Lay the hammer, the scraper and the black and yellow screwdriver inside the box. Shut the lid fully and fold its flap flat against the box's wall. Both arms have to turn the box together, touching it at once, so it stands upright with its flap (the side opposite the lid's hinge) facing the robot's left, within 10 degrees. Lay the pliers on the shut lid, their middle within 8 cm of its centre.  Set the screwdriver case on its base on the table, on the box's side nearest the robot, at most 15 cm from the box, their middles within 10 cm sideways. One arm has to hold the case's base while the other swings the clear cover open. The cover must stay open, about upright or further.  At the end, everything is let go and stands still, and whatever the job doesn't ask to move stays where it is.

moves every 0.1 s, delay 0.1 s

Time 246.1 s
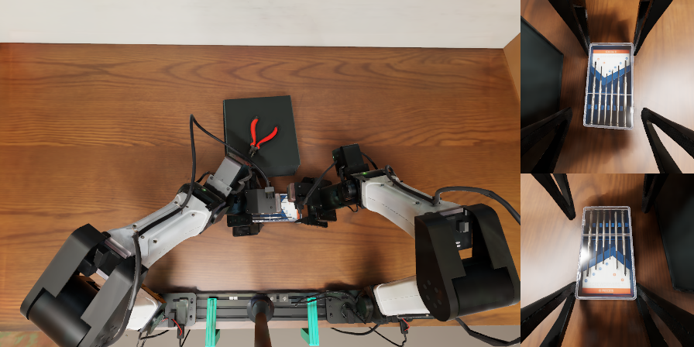C570 R528695298439579495493501600071 L506691297554584509505507400090

L503507498
L503503498
L502501498
L502501498
L502501498
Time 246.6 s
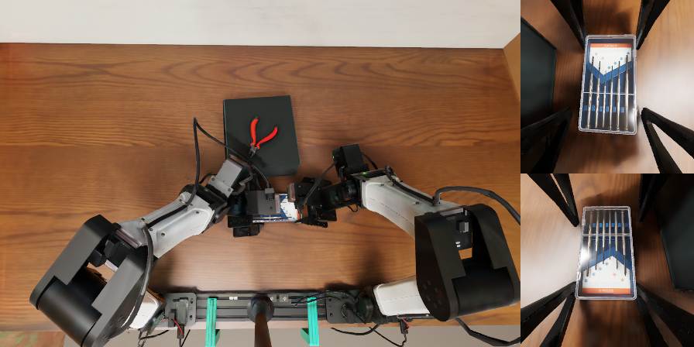C570 R528695298440580495493501600071 L506694297553584508505507400090

L502501498
hold
L501500499500501500495
L501500499500501500495
L501500499500501500490
L501500499500501500490
L501500500500501500490
L500499500500501500490
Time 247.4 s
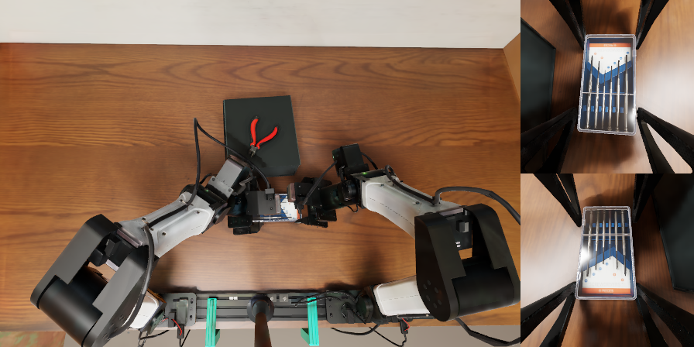C570 R528695298440580495493501600071 L506694297553584508505506400076

L500499500500501500490
L501499500500500500490
L501499500500500500495
L500499500500500500495
L500497500506500500495
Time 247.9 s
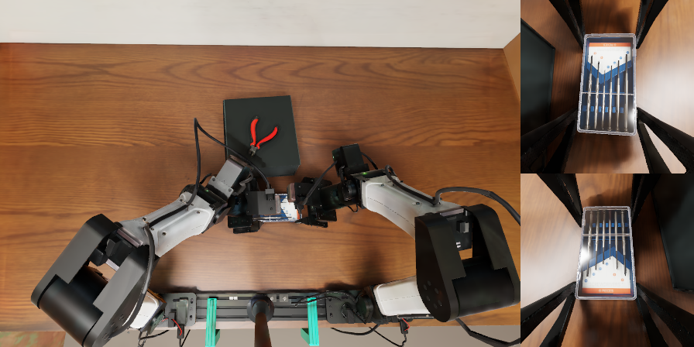C570 R528695298440580495493501600071 L506694297553584508505506400072

L500495500512500500505
L500493499518500501500
R500502499 L500491499522501503500
R500503498 L500491499525502503500
R500503498497502500500 L500490499526502503500
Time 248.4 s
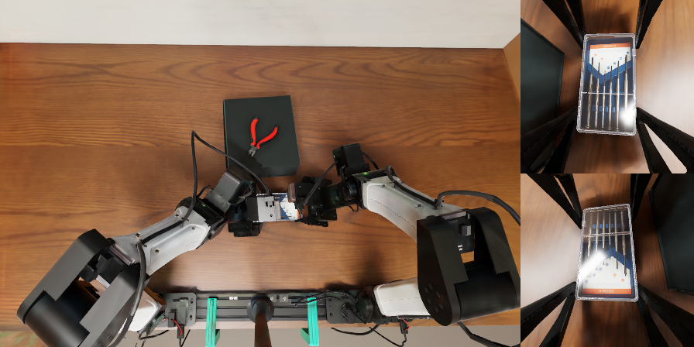C570 R528694298439580496492498600071 L506693297553582522507522403072

R500503498497501500509 L499490498526502504500
R500503498 L499491498526502504505
R500503498 L499491498527502504500
R500503498 L499491498527502504500
R500503498498501500509 L498491497526501505505
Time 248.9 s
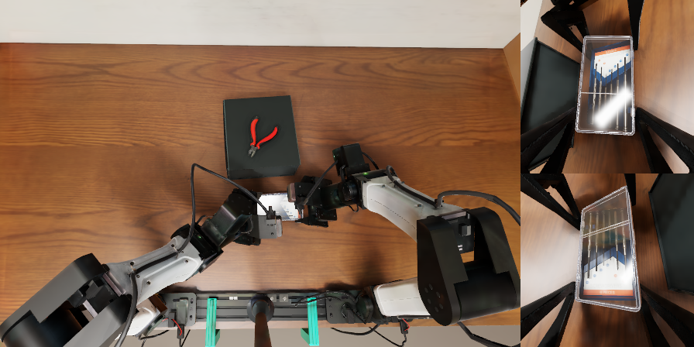C570 R528694298440580496492499600074 L506690295553571547506552415075

R500503498 L498492497526501505500
R500502499 L497492498525500505500
L497494499523499505500
R500501499500499501509 L496496500518498505500
L496497501513498505500
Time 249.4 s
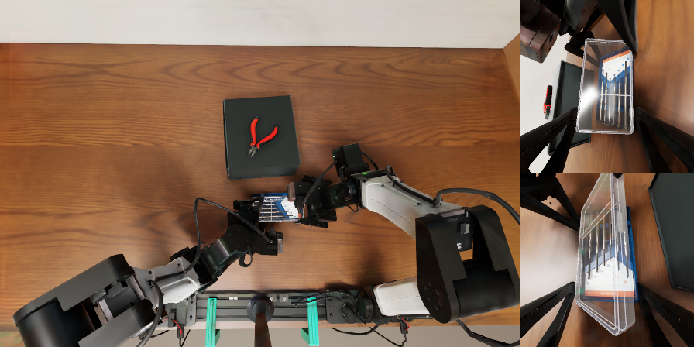C570 R528695298440580496495501600076 L507687293553554566504576435073

L495498501508498504500
R499500499502497501500 L495500502505499504505
R499499499502497501500 L495500502504499503500
R499499499502497501500 L495500502503499503500
R499499499502497501500 L495500502503498503517
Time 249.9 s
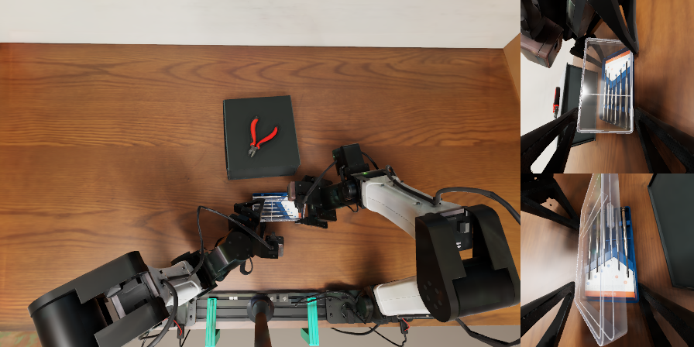C570 R529695298440580496496502600076 L507686293552550569503580440072

R499499499502497501500 L495500502503498503517
L495500503502498502510
L495501502
L495502502
L495502502
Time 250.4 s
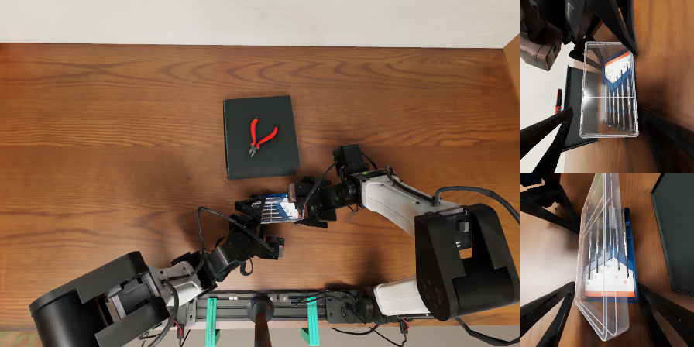C570 R528695298438579495492500600076 L508686293553549569500582442088

L495496496498497501500
L496490490496498500500
L498482490493498498500
L504478493490498495500
L510471503482498491500
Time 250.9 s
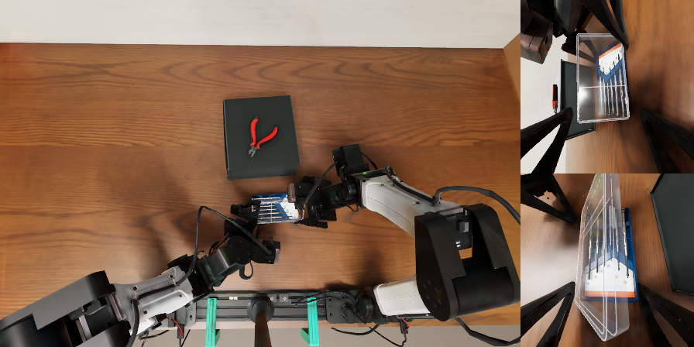C570 R528695298438579495492500600076 L503687290546558567494578437088

L516463512475499488500
L520459517470499484500
L526458517469501481500
L527464513468502481500
L526473509466503483500
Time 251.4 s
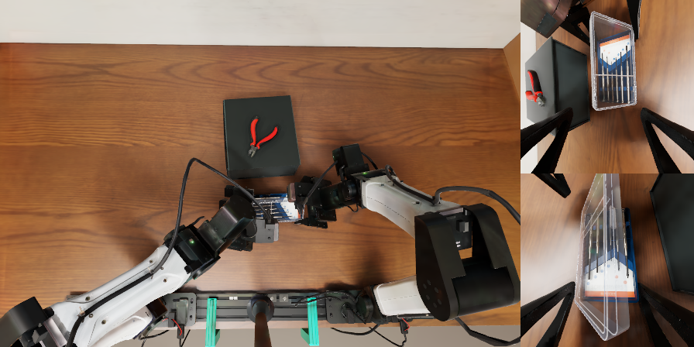C570 R528695298438579495493501600076 L500681294540580545500549413088

L524479506465503484500
L524480507466502484500
L524481506470502484500
L523483506474501485500
L522491503482501486500
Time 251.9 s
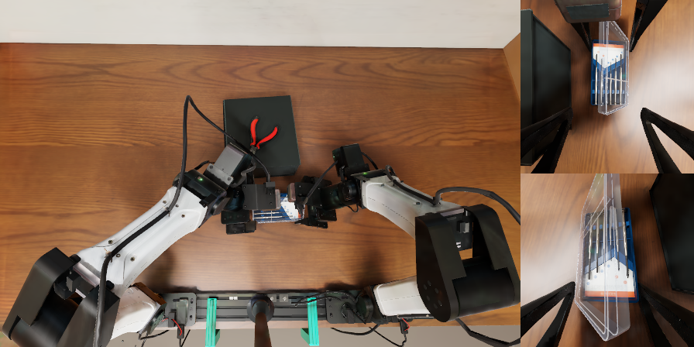C570 R528695298439579495493501600076 L501680296544590504505502400088

L521499502488501487500
L519506497492501489500
L518510497494501490500
L514509495494500492500
L510509491493500494500
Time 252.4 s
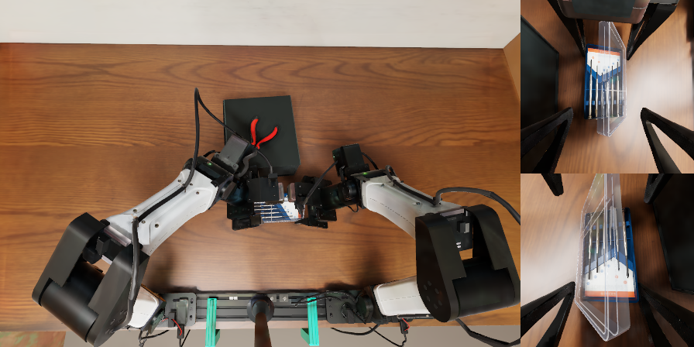C570 R528695298439579495493501600076 L505685297549587493504490401088

L510501494495499494500
L509496496497499494500
L509494497497499494500
L509494497497499494500
L509493498497500494500
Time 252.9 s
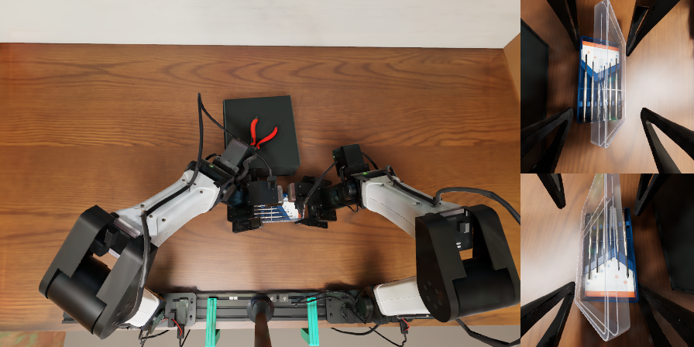C570 R528695298439579495493501600076 L505688295550586490505486401088

L509493498497500494500
L507494498498500495500
L505496500499500496500
L503497500
L501498500
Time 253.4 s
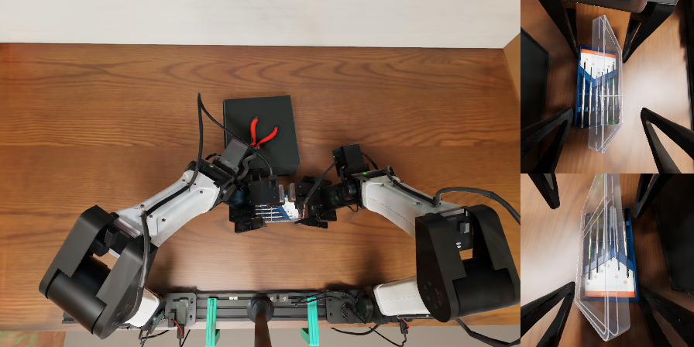C570 R528695298439579495493501600076 L507687295554584488504484401088

hold
hold
hold
L500499495
L500499488
L500497482
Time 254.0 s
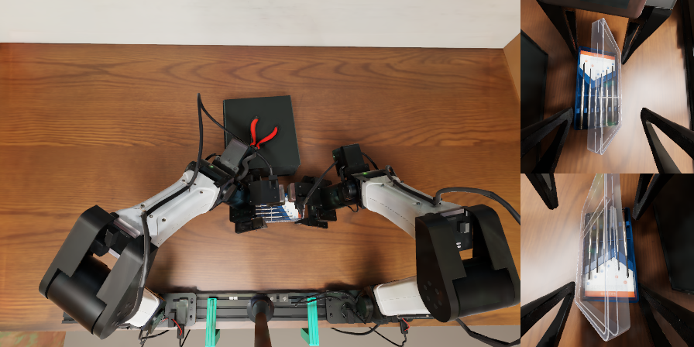C570 R528695298439579495493501600076 L508687294554583488504483402088

L501492480
L501488482503499500500
L500487482503499501500
L500488483505498501500
L499490483507498502500
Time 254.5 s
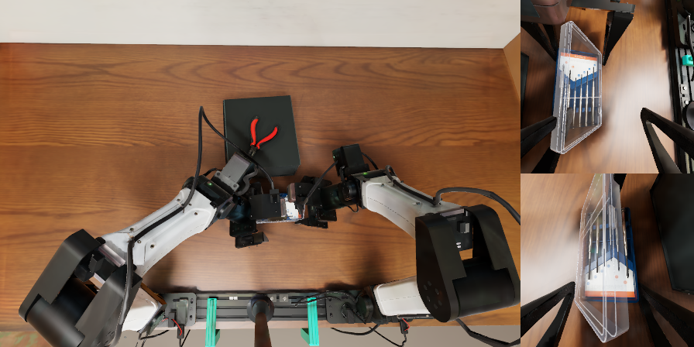C570 R528695298439579495493500600076 L508685285555583488503484401088

L499491481508499502500
L498492481509499502500
L498495485508498502500
L498496490506498502500
L498498495504498501500
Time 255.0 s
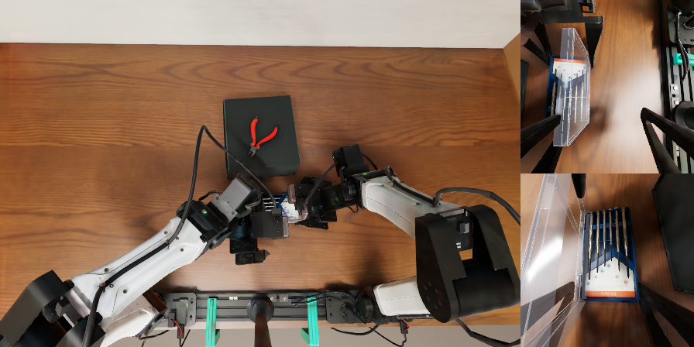C570 R528695297439579495492500600077 L509682278554584497503494400089

R500500502 L498498495
R500500502 L499498496
R500500502 L499498496
R500500502500501500514 L499499496
R500500502500501500513 L499498496
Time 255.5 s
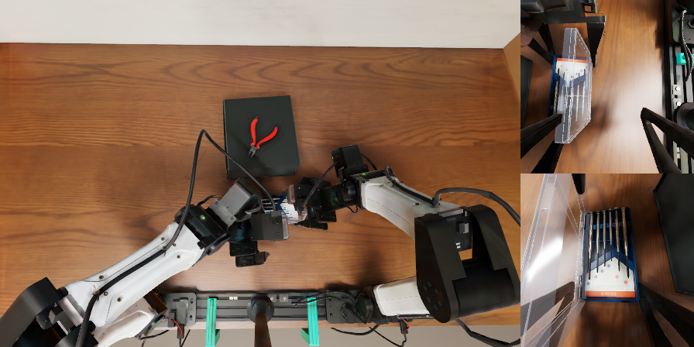C570 R528695297439579495492501600080 L509681278554584499505496400089

R499499501500500500507 L499499498
hold
hold
hold
L499500497501500501500
L500500494503500501500
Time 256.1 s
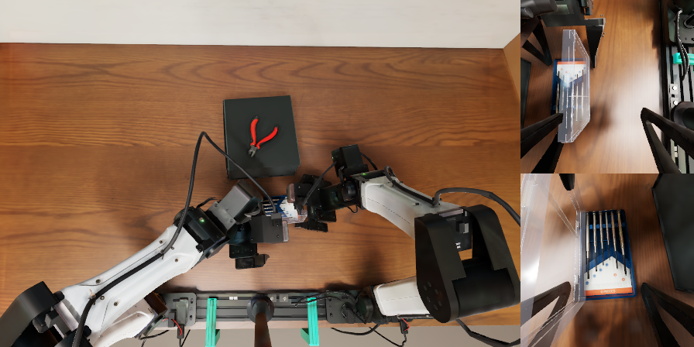C570 R528695297440580495494501600089 L509681277554584499504496400089

L500500494503500501500
L499500497503499501500
R507497501 L500500502503498501500
R515495502 L500500503503498500500
R525485503 L500500504502498500500
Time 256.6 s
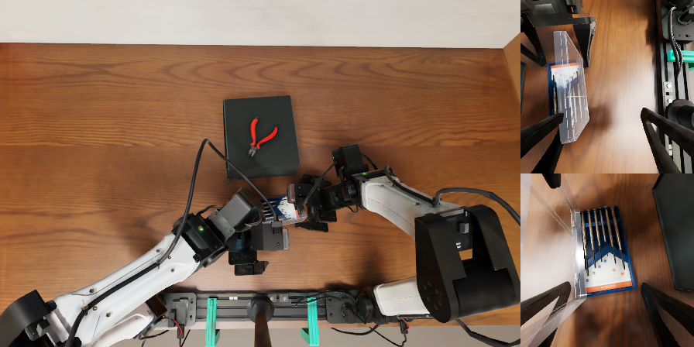C570 R529695297440580494493502600089 L508681274554584500503498400089

R530474504 L500500504
R528468507505499502500 L500497513
R525467509507498502500 L499493521
R520473506506497502500 L491484521
R517477505505497502500 L484474520
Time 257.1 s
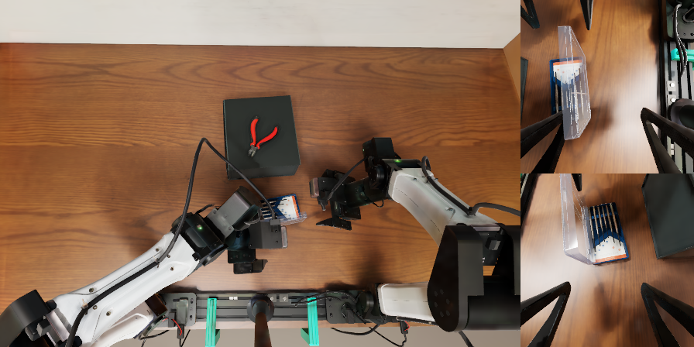C570 R541685297440580494495504600089 L507681275552585500505497400089

R511484504504497502500 L480465515504503497500
R508488503504498502500 L479458513505504495500
R504493502503499501500 L483459511506505494500
R502495501 L487464511506505494500
R500496501 L494472509505506494500
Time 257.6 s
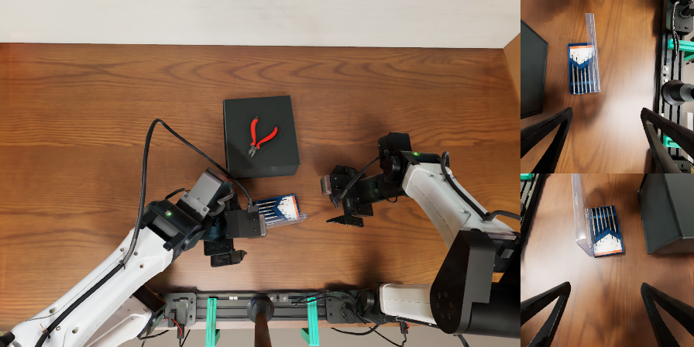C570 R545681298440580495493501600089 L494672278549587501508496400089

R500496501 L498478508504505495500
R500496501 L502483506504505495500
R500497501 L504485506504504495500
R500498501 L505486506503503496500
L505487506502502496500
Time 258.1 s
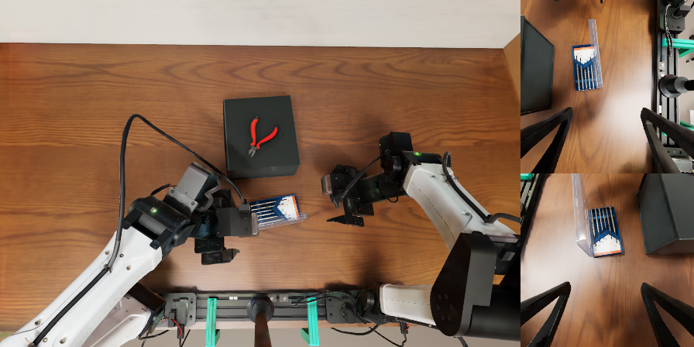C570 R545680299440580495493500600089 L492669279551586501505498400089

L505488506502502496500
L505488506502502496500
L504491505502502497500
L503495502
L501499501
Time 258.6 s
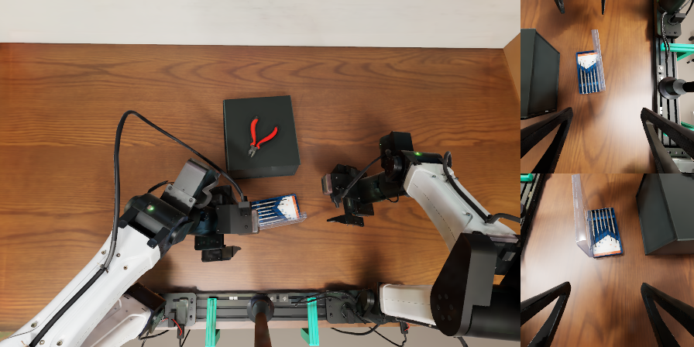C570 R545680299439579496493500600089 L493666280553585502503500400089

hold
hold
hold
hold
hold
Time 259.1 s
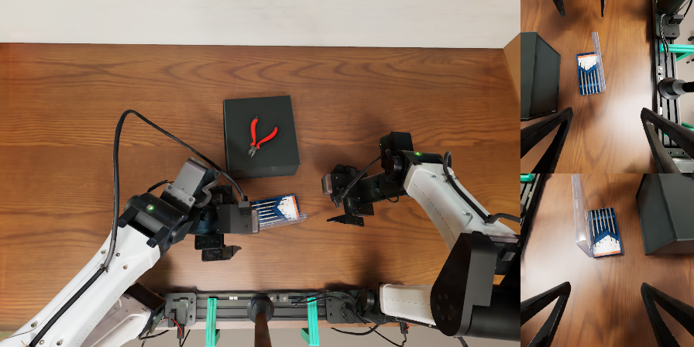C570 R545680299439579496493500600089 L493666280554584501503500400089

hold
hold
hold
hold
hold
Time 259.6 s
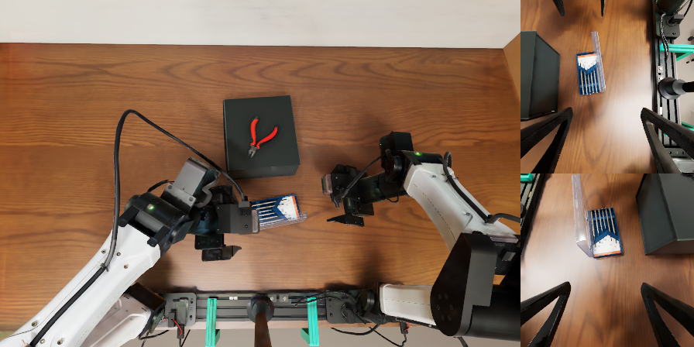C570 R545680299439579496493500600089 L493666280554584501503500400089

hold
hold
hold
hold
hold
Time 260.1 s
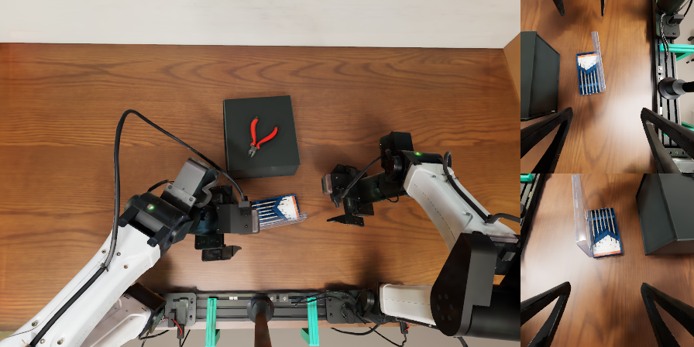C570 R545680299439579496493500600089 L493666280554584501503500400089

done
